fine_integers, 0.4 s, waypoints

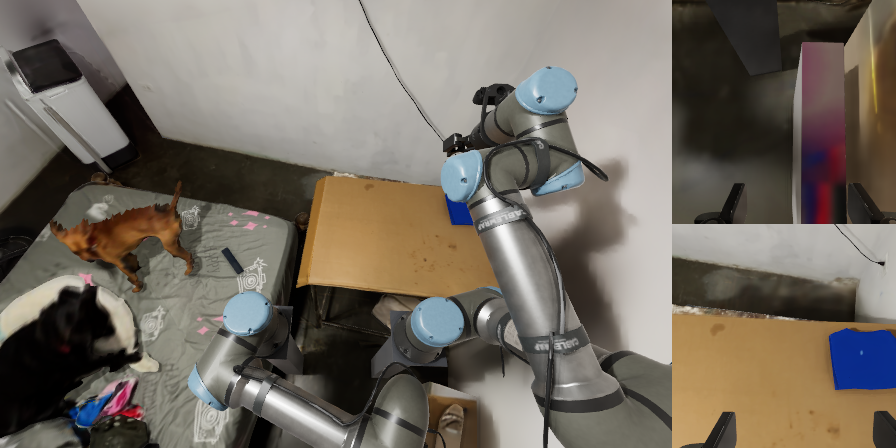R 375 -305 1322, 47 -2 -88, -1 -100 1, 88. L -272 -265 457, 28 -4 -96, -17 -98 -1, 69. Camera -200 15 1874, 53 1 -85, 4 -100 1
37463,-30472,132221,30332,-164,7591,8758,-27192,-26458,45688,30827,-2696,4403,6864

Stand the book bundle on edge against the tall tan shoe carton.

37464,-30472,132224,30332,-163,7591,8760,-27310,-25395,48027,30814,-2705,4396,6808
